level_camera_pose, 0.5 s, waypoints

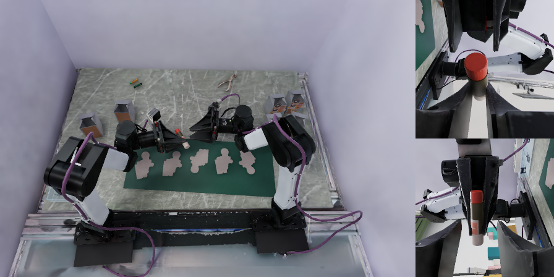R -4 783 462, -100 2 3, 1 99 -14, 43. L -42 773 416, 96 2 27, -1 -99 12, 17. Camera 952, 5 87 49, 100 -6 0
R499696365400502503501599486043 L490693354596502527499401512017

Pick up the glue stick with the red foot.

R500695364400501503501599488044 L490693354596503527499401512000
